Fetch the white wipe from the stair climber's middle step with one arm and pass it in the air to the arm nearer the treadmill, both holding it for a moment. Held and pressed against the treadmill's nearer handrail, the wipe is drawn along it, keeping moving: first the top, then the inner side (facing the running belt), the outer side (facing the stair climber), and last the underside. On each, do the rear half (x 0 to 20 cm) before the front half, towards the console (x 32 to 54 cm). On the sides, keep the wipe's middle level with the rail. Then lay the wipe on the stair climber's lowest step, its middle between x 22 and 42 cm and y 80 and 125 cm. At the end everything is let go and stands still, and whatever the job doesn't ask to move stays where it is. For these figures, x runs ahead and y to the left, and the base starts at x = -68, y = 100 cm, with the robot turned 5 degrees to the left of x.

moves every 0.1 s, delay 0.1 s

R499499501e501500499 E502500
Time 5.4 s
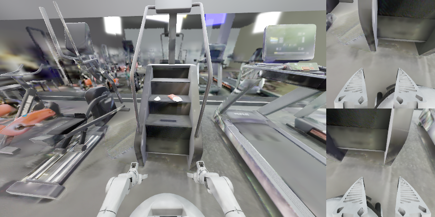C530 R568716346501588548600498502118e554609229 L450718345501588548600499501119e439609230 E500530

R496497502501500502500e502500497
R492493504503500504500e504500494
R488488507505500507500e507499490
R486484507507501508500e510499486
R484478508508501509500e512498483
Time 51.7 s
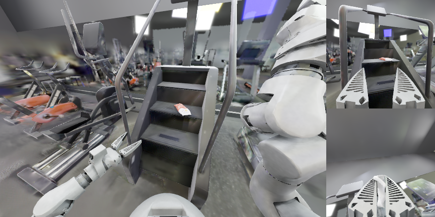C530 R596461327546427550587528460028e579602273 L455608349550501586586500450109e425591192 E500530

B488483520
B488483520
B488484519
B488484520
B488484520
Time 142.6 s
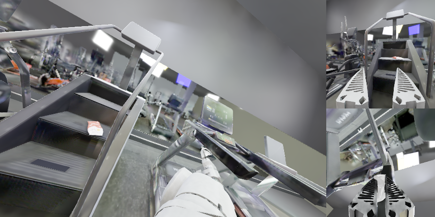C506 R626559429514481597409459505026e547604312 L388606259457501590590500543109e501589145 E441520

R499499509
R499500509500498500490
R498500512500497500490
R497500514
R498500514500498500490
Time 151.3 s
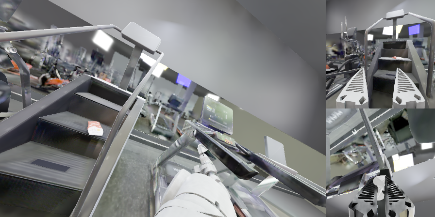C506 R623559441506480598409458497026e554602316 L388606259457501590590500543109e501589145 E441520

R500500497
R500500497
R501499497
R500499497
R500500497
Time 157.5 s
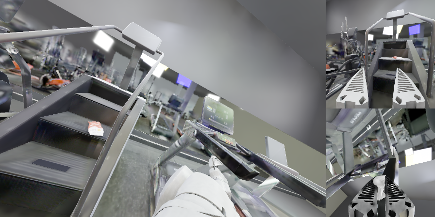C506 R632557402532481593412457521025e535607304 L388606259457501590590500543109e501589145 E441520

R504497484501505500490e485497506
R504497485501505500490e485497508
R504497485500505500490
R503497486500504499490
R504497486500505499490
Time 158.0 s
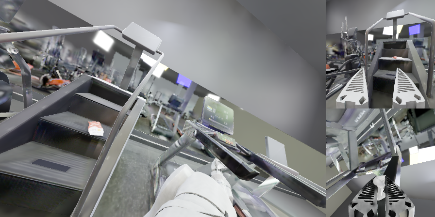C506 R633556395538481590414456527025e529606305 L388606259457501590590500543109e501589145 E441520

R504497485500505499490e487496508
R505497484501505499490e487495510
R504496485501505500490
R504497485500505500490
R504497485500505499490
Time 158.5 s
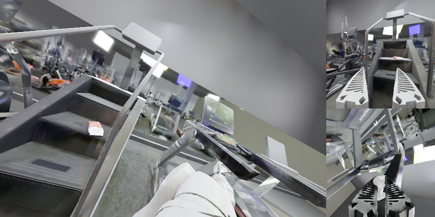C506 R635556388545481587417456533025e524604307 L388606259457501590590500543109e501589145 E441520

R504497486500504499490
R503497490500503499490e493496509
R503496491501503499490e493495511
R503496491501503500490
R503497490500503499490
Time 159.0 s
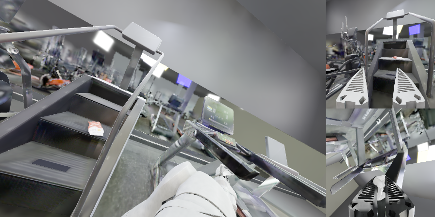C506 R636556383549481585418456538025e520603309 L388606259457501590590500543109e501589145 E441520

R503496491500503499490
R503496491500503499490
R503497491500503499490
R503497492500503499490
R502497493
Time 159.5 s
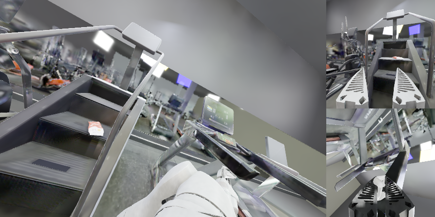C506 R637556379552481583420456540025e518602310 L388606259457501590590500543109e501589145 E441520

R502497493500502499490
R502496494e496497506
R501496495501502499490e496497506
R502496496
R502497495
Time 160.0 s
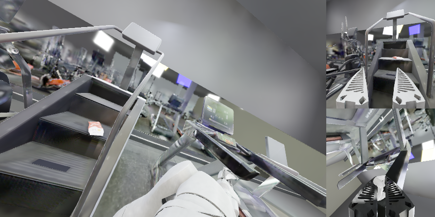C506 R637556377554481582421456542025e517602311 L388606259457501590590500543109e501589145 E441520

R502497495500502499490
R501496496
R501496496
R501496496500502499490
R501496496
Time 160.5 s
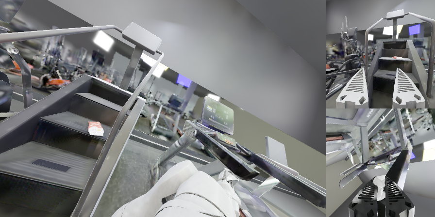C506 R638556375556481581422456543025e516601311 L388606259457501590590500543109e501589145 E441520

R501497496
R502497495
R501496496500501499490
R500496497
R500496497500501499490
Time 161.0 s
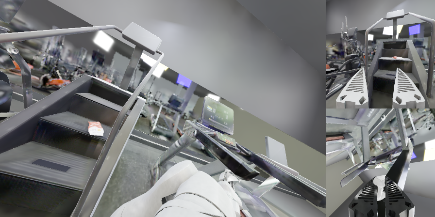C506 R638556374557481580422456545025e515601311 L388606259457501590590500543109e501589145 E441520

R500496497
R500496498
R501496499
R501496499
R500497499
R500497499
R500497499
R501497499
R501497499
R500497499
R500497499
R500497499
R500497499
R499497505500499499490
R498498511500498498490
R497498516500496498490
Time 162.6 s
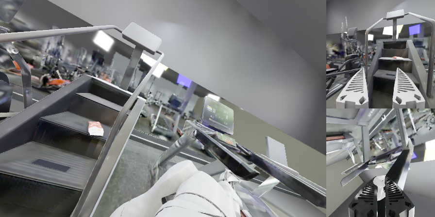C506 R639556374557481580422456545025e515601311 L388606259457501590590500543109e501589145 E441520

R496498517500495498490
R495498517500495498490
R494498518500495499490
R495497516500496499490
R494497516501496499490
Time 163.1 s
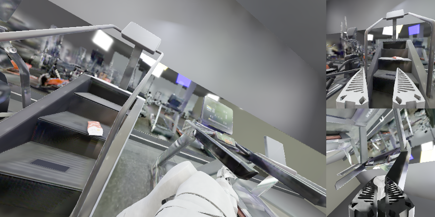C506 R638557381552480583419458541025e518602310 L388606259457501590590500543109e501589145 E441520

R493497517501495499490
R494497518500494499490
R493497518500494499490
R493497518500494499490
R492497519501494499490
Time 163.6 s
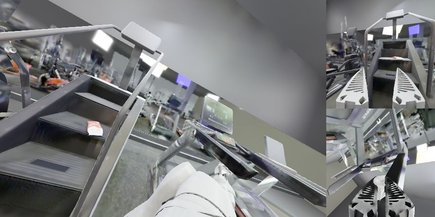C506 R637557388547480586416458536025e522603310 L388606259457501590590500543109e501589145 E441520

R493497516501495499490
R493497516500495499490e511504495
R493497517500494499490e514504494
R492497518500494500490
R492497518500494500490
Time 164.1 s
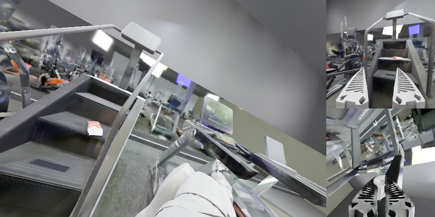C506 R635557395540480589414459530025e527605309 L388606259457501590590500543109e501589145 E441520

R492497518501494499490
R492497518501494499490
R493497515501494500490
R493497515500495500490
R492497517500495499490
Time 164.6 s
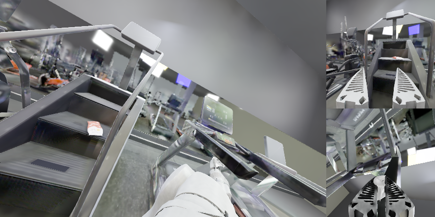C506 R633557402534480592412458523025e532605310 L388606259457501590590500543109e501589145 E441520

R492497518500495499490e509502496
R493498518501496499490e510502496
R493498517501496500490
R493498515500496500490
R494498514500496500490
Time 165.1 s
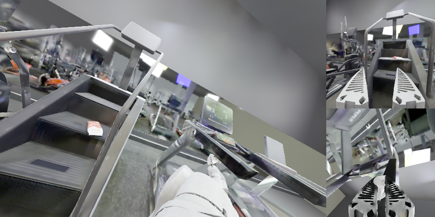C506 R631557409529480594411459518025e536606310 L388606259457501590590500543109e501589145 E441520

R495498510
R495498510
R494498511500497499490
R495498511500497499490e508501498
R495498510
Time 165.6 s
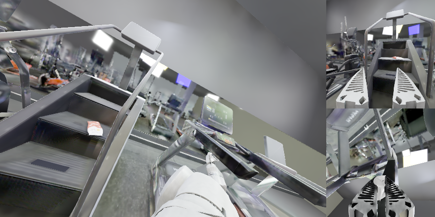C506 R630557414526480595410459516025e538605311 L388606259457501590590500543109e501589145 E441520

R495498509500498500490
R495498509501497500490
R495498509
R494497508
R495498507500498499490
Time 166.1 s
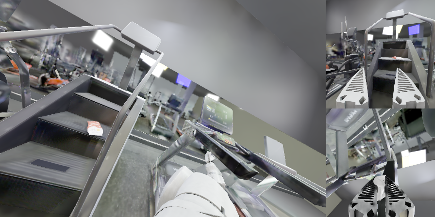C506 R630557417524480595410459514025e540605311 L388606259457501590590500543109e501589145 E441520

R495498507e506501498
R496498506
R495498506500498500490
R495498506
R495498506
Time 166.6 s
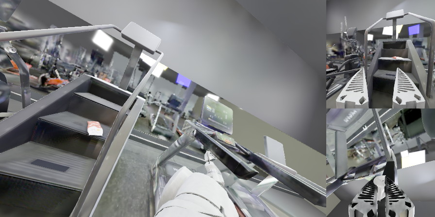C506 R630557419523480595410459513025e541605310 L388606259457501590590500543109e501589145 E441520

R495498505501497500490
R495498505
R495497505
R495498505
R495498506
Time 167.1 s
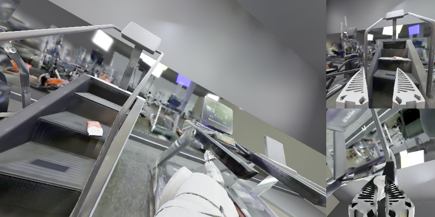C506 R629557420521480596410459512025e542605311 L388606259457501590590500543109e501589145 E441520

R495498506
R496498506
R496498505500498499490
R496498505
R497498504
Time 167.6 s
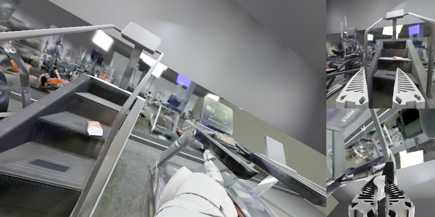C506 R629557421521480596410459511025e542605311 L388606259457501590590500543109e501589145 E441520

R497498503
R496498502
R496498502
R497498502
R497498502
R496498502
R496498502
R495498508500498500490
R493499513500497500490
R493499516500496500490
